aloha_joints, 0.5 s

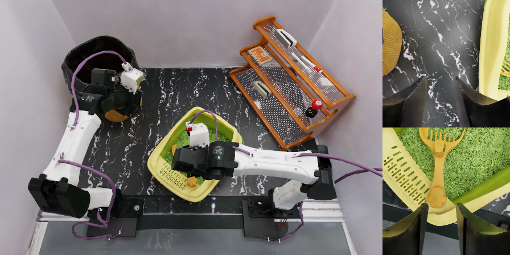R joints 83 85 80 -66 32 62, 107 -5 204, 56 21 -80, 27 -96 -5, 37. L joints -9 73 77 -51 17 18, 313 217 255, 60 -40 -69, -55 -83 0, 36. Camera -185 3 956, 50 1 -86, 1 -100 -1
[-0.155, 1.277, 1.348, -0.884, 0.300, 0.317, 0.41, 1.442, 1.478, 1.402, -1.157, 0.555, 1.079, 0.42]

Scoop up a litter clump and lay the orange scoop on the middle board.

[-0.155, 1.277, 1.348, -0.884, 0.300, 0.317, 0.41, 1.597, 1.563, 1.359, -1.190, 0.747, 1.288, 0.47]
